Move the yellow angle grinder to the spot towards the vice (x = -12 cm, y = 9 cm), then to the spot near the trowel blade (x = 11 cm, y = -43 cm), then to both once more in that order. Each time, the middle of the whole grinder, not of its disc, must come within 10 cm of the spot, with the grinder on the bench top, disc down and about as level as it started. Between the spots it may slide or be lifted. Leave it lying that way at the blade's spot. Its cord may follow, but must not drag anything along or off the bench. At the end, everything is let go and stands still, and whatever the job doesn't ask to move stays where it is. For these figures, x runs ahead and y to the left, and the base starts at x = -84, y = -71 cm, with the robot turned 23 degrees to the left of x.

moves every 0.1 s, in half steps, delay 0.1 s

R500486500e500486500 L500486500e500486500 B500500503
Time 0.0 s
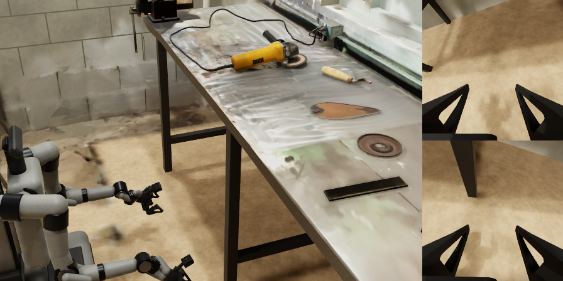C531 R482890607574566512533479408089e368837578 L437888740567564538530523408089e329836692

R501470498e500472500 L502470501e502470501
R503456499e500460500 L502458501e502460501
R503452499e503454499 L499456502e502456501
R503452499e503454499 L499454502e500454500
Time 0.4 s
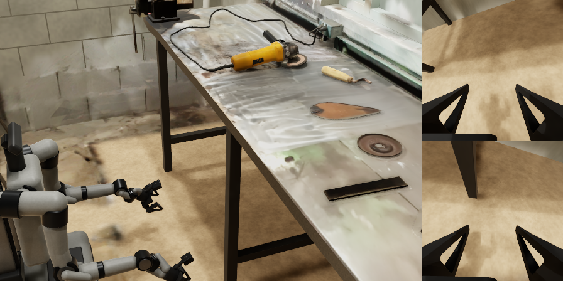C531 R482886607574567512534479408090e368833578 L436884740567564538530523408089e328832692

R503452499e502454501 L502454501e502454501
R503452499e502454501 L502454501e502454501
R503452499e502454501 L502454501e502456501
R503452499e502454501 L499456502e500456500
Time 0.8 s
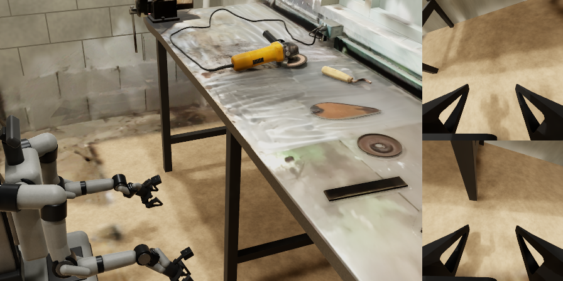C531 R482879607574567512534479408090e368826578 L436877740567564538530523408089e328825692

R503452499e503454499 L499456502e500456500
R503452499e503454499 L500456500e502456501
R503452499e500454500 L501454503e502454501
R502454501e500454500 L502454501e502454501
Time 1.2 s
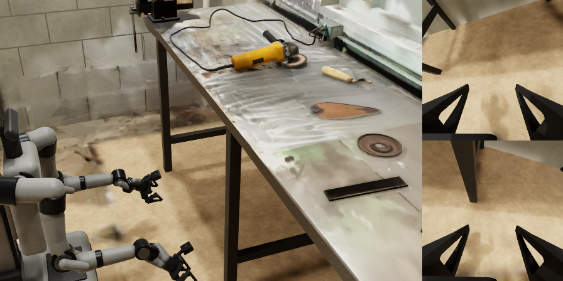C531 R482872607574567512534479408090e368819578 L436870740567564538530523408089e328818692

R503452499e500454500 L500456500e502454501
R503452499e500456500 L500456500e500456500
R503452499e501456498 L499454502e500456500
R503452499e501454498 L499456502e502456501
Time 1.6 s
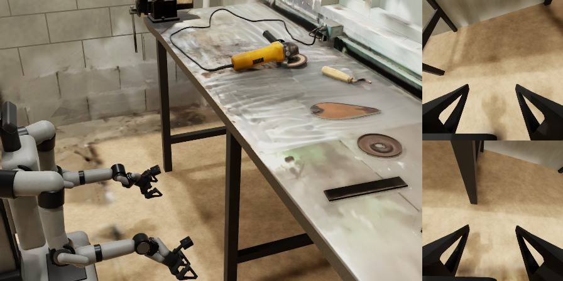C531 R482865607573567512534479408090e368812578 L436863740567564538530523408089e328811692

R503452499e500454500 L502454501e502454501
R503450499e500454500 L502454501e502454501
R503450499e501454498 L499454502e502454501
R503452499e502454501 L499454502e500454500
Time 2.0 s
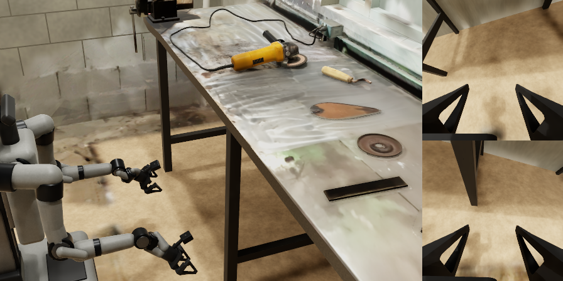C531 R482858607573567512534479408090e368805578 L436856740567564538530523408089e328804692

R503452499e500454500 L499456502e502454501
R503450499e503454499 L502454501e502454501
R504450499e503456499 L502456501e502456501
R503450499e502456501 L501456503e502456501
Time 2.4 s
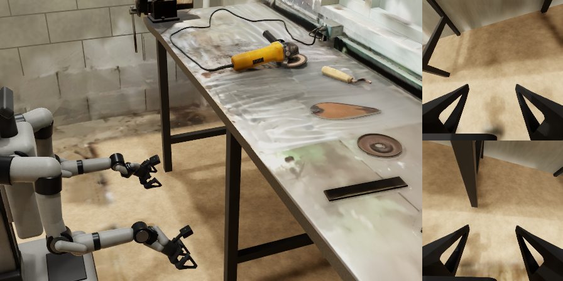C531 R482851607573567512534479408090e368798578 L436849740567564538530523408089e328797692

R503452499e500456500 L499456502e500456500
R503450499e502454501 L500456500e500454500
R503450499e503454499 L500456500e500454500
R503450499e503454499 L499454502e500454500
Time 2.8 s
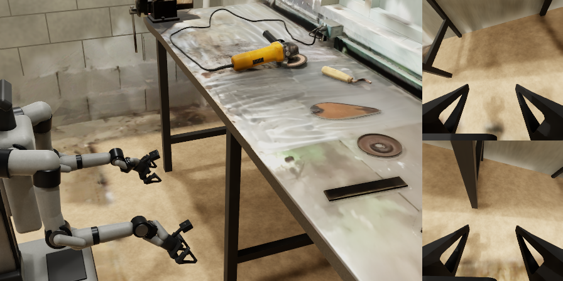C531 R482844607573567512534479408090e368791578 L436842740567564538530523408089e328790692

R503450499e502454501 L499456502e500456500
R503450499e502454501 L500456500e502454501
R504450499e502454501 L501454503e502454501
R503452499e502454501 L501454503e502456501
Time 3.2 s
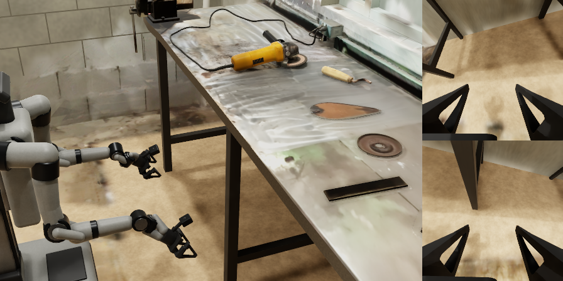C531 R482837607573567512534479408090e368784578 L436835740567564538530523408089e328783692

R503452499e503456499 L500456500e502456501
R503450499e503454499 L500456500e500456500
R504450499e502454501 L499456502e500456500
R503452499e502454501 L499454502e502454501
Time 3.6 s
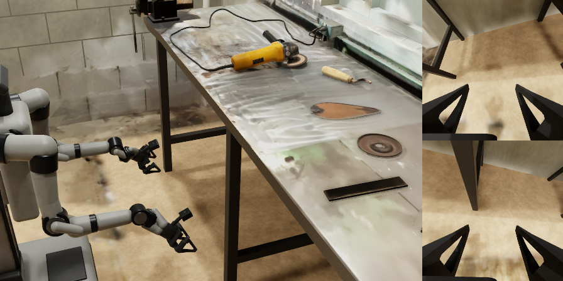C531 R482830607573567512534479408090e368777578 L436828740567564538530523408089e328776692

R503452499e500454500 L502454501e502454501
R503450499e503454499 L502454501e502454501
R503450499e503454499 L500456500e502456501
R503450499e502454501 L499456502e500456500
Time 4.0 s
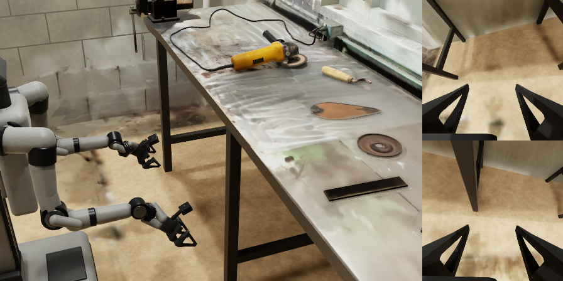C531 R482823607573567512534479408090e368770578 L436821740567564538530523408089e328769692

R503452499e502454501 L499456502e502456501
R503452499e502454501 L502456501e502456501
R503450499e503454499 L499456502e502456501
R503450499e503454499 L499456502e500456500
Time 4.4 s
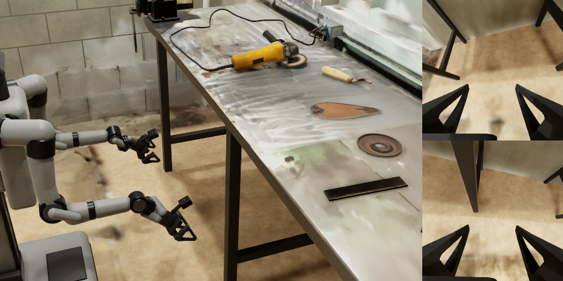C531 R482816607573567512534479408090e368763578 L436814740567564538530523408089e328762692

R503452499e502454501 L500456500e502454501
R504452501e502454501 L501454503e502454501
R504450499e502454501 L502454501e502456501
R503450499e503456499 L500456500e500456500
